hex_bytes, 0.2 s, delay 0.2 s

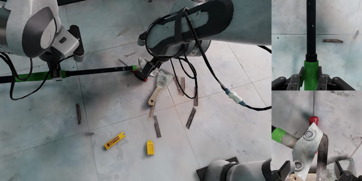R 61 678 373, -28 95 -15, 64 30 71, 89. L -286 552 297, -21 97 -12, 30 -5 -95, 31. Camera 755, -1 92 39, 100 1 0

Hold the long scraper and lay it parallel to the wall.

7FC80480580080080000A800800800800800800FEC
